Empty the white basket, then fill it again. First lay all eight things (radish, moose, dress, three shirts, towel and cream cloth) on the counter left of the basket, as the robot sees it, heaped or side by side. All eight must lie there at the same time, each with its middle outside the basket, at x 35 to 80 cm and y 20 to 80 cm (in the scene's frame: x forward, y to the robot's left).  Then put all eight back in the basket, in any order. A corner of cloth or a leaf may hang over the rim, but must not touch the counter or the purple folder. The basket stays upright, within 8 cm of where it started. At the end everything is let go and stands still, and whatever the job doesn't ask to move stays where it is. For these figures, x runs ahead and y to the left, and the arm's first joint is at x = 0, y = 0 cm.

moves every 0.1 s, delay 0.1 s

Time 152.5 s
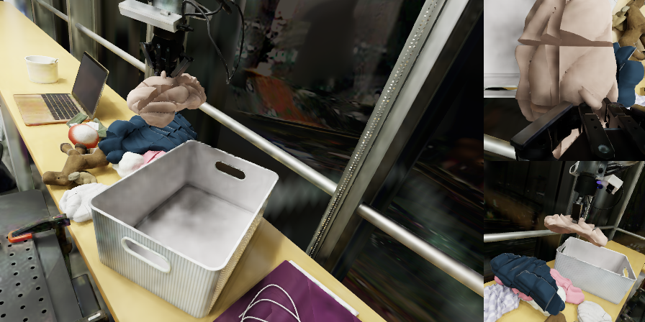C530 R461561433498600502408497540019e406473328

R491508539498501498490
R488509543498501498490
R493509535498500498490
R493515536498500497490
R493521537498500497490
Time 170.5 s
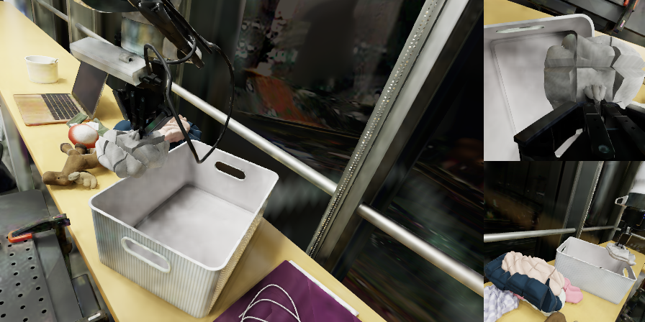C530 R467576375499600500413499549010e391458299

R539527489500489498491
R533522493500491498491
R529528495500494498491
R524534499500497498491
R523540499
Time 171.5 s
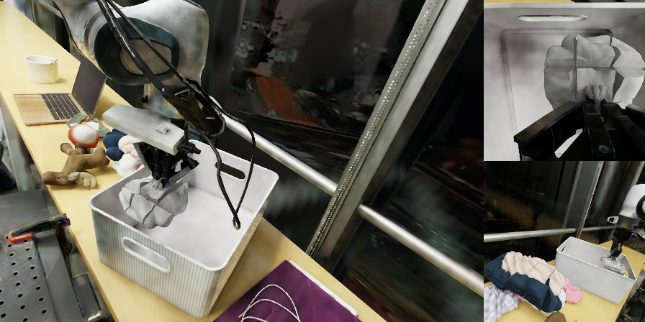C530 R479600369499600499409500541010e404464309

R506539504
R506541504
R505545504
R505537504
R504540504
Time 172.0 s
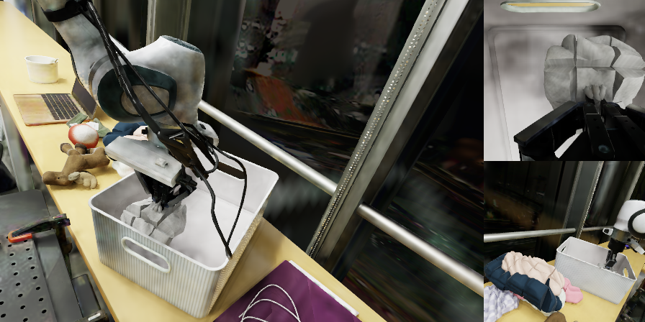C530 R480615368499600499409500541010e411470316

R504542505
R505540506
R505536507
R506531508
R507526509
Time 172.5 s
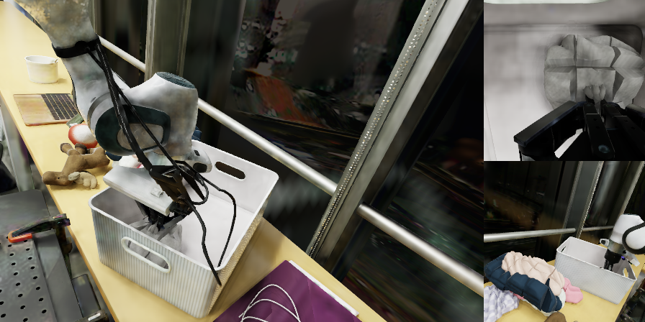C530 R479628367499600499409500541010e418476321

R507523509
R506516508502499499527
R506510508502499499527
R506505508502499499525
R506502508502499499516
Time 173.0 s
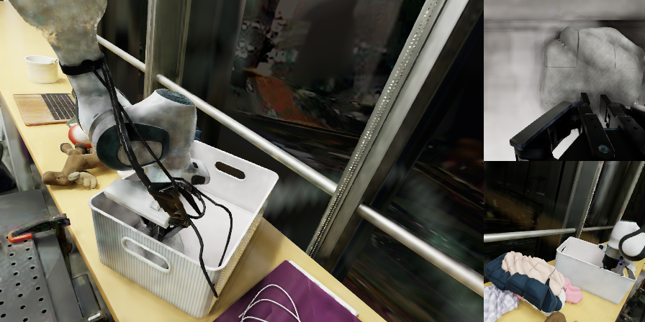C530 R480633368499600499409500541033e421479324

R505502508501499499508
R504502507
R503502506
R502503504
R502502502
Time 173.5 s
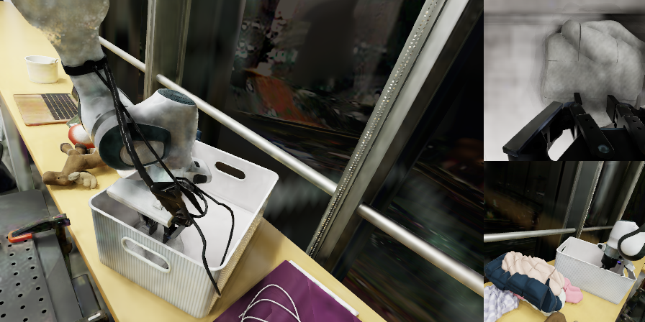C530 R481633369500600500409500541037e421480324

hold
hold
hold
R500487499
R499476499
R499454499
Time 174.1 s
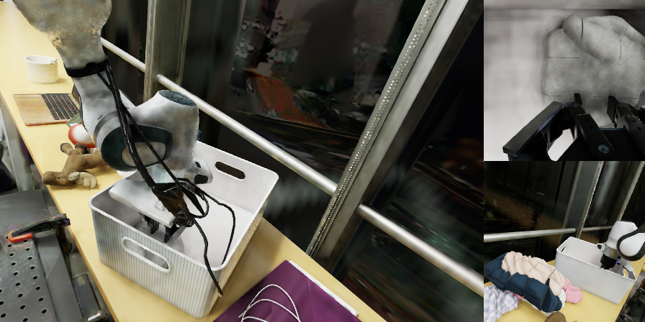C530 R482633370501600501409500541037e420479323

R497435497
R495420495
R493413492
R492413489
R491416487
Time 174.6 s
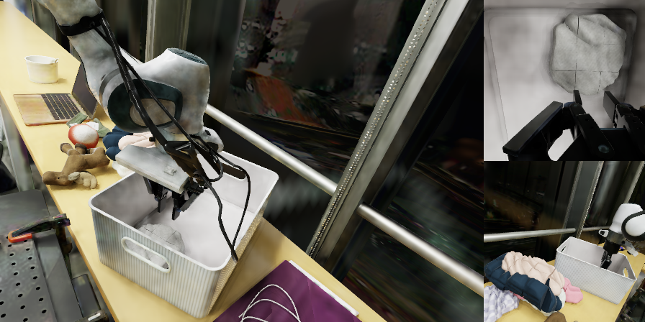C530 R483609373500600503409499541037e412470316

R490430485
R491443485
R492465486497500500500
R493482487497500500500
R494494487496501500500
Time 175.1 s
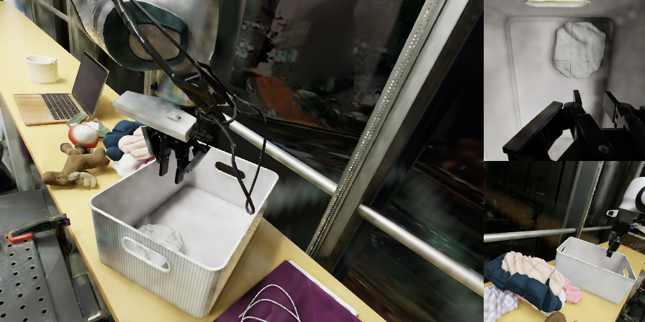C530 R482589373500600504408499540037e403463307

R494499487496501500500
R495499488496501500500
R495499488496501500500
R496498490497501500500
R496497494
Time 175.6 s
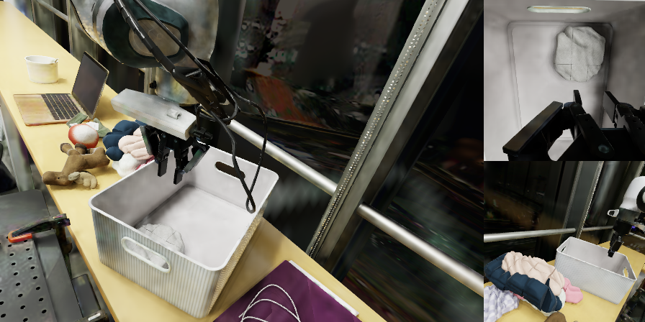C530 R482590370500600501408499540037e402462306

R496496497
R497496499
R499498500
R500499500
hold
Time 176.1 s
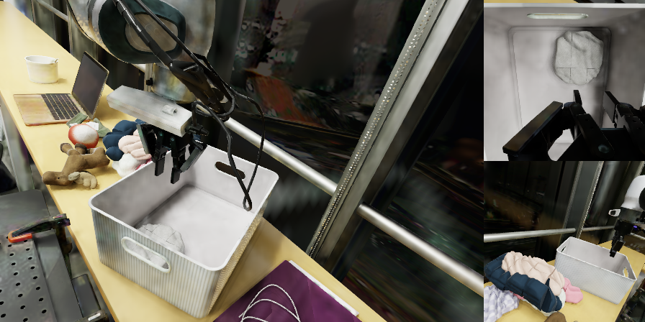C530 R481588370500600500408500540037e401462306

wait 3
R497501511500500500510
R493501522500500500510
R489501536500500500507
R488501546
R489502551
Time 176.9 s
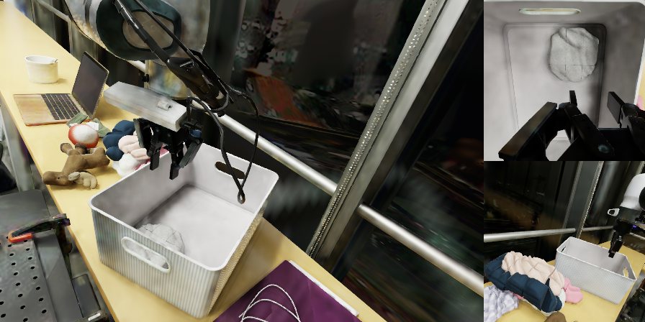C530 R477588376500600501409500540047e400462307

R491504553
R492505553
R493506553
R493506553
R492506554
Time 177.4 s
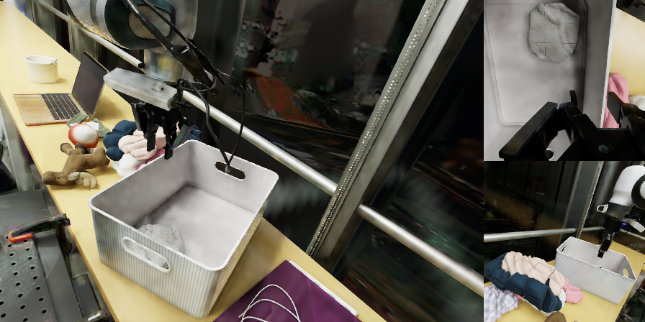C530 R471587393501600501408500540046e401465314

R492505554
R491505555
R491506556
R491506556
R491506556
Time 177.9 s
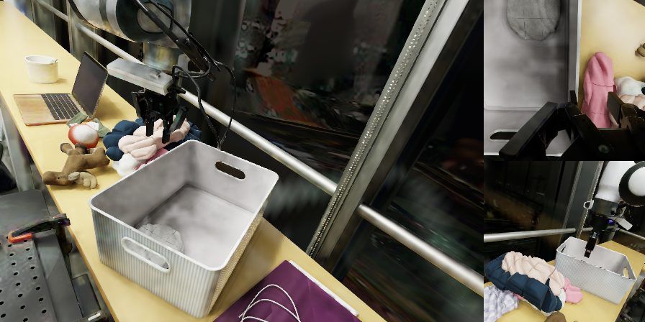C530 R466587411501600501408501540046e403469322

R491506556
R491506556
R491502556
R491498556
R491495555
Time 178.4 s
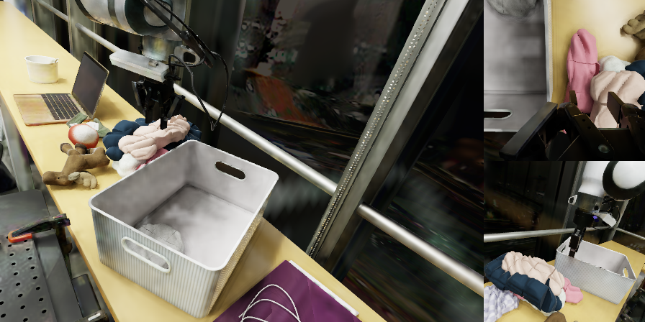C530 R460586428501600500408501540046e405475331

R489485559
R488477564
R486470567
R486468569
R489474561
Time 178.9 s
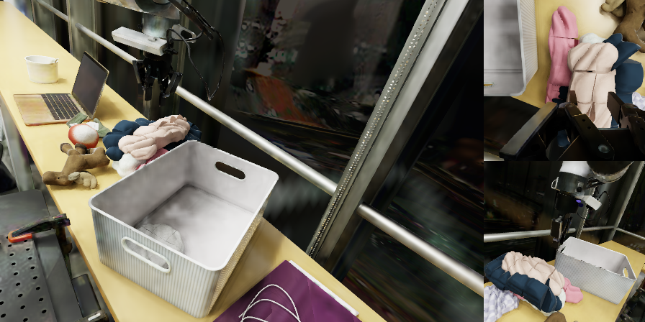C530 R454574447501600500408501540046e405482339

R493482553
R499495538
R503504526
R504509517
R503509512
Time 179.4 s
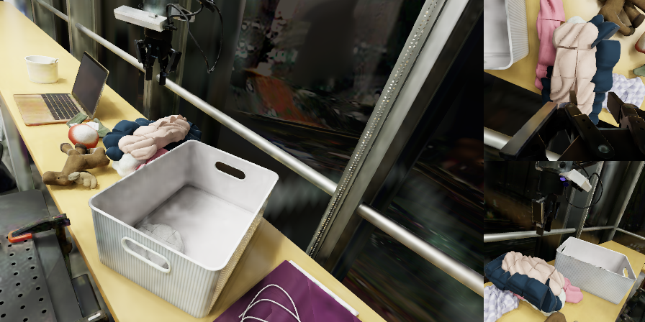C530 R452568458502600500409502540046e405491347

R502508510
R501505509
R501502507
R501498505
R500496502
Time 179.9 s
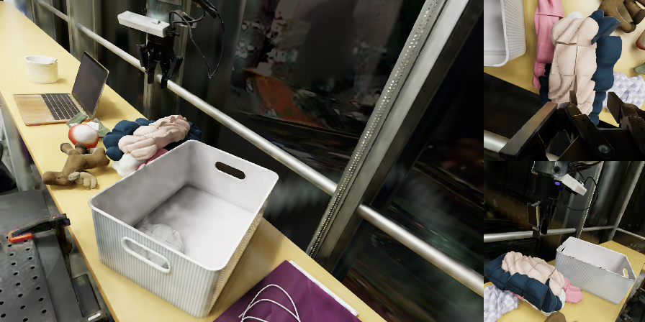C530 R452570460500600500409500540046e407494349

R500497500
R499498499
R499500498
R499501498
R499501498
R499501498
R499501498
R499501498
R499501498
R499500498
hold
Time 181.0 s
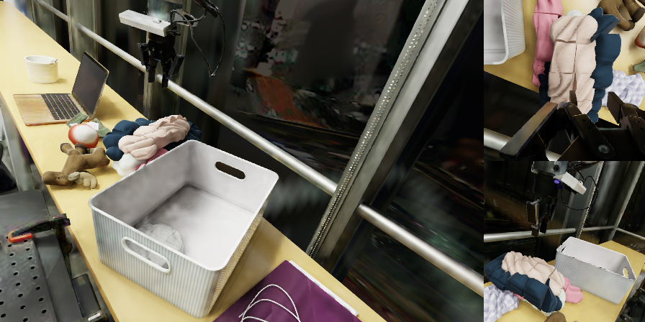C530 R452570460500600500409500541046e407495350

hold
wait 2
R504508497500501500500
R509518495
R515530493501503500500
R521539493501503499500
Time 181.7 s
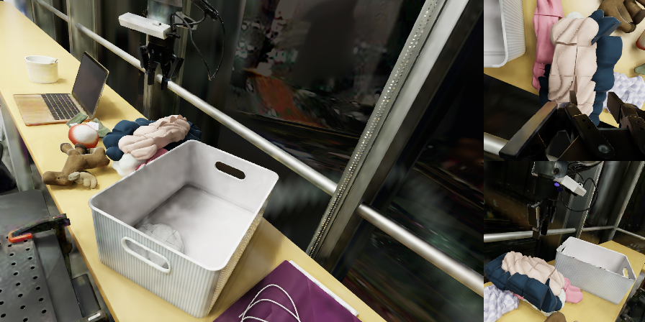C530 R453573459500600499409500541046e408495349

R522540493501504499500
R520543494501503499500
R518546497501503499500
R516546499502503499500
R513549502
